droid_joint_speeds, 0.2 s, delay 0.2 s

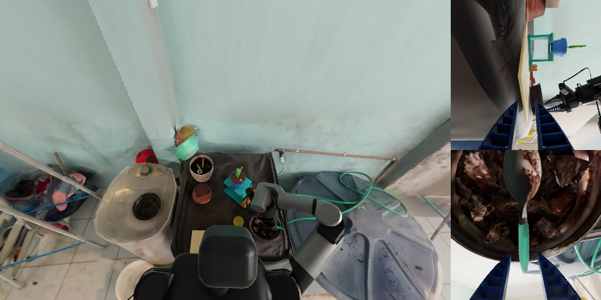R joints -112 -74 100 -119 -102 94 -97, 288 -295 85, -11 -38 -92, 96 -30 1, 35. L joints 70 21 -16 -115 -24 -58 -12, 102 131 3, 90 -44 -1, -1 -3 100, 21. Camera -51 -15 1063, 67 0 -75, 2 -100 1

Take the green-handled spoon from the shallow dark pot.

[0.06, -0.01, 0.04, -0.02, 0.08, -0.06, 0.01, 0.66, 0.00, 0.00, 0.00, 0.00, 0.00, 0.00, 0.00, 0.81]
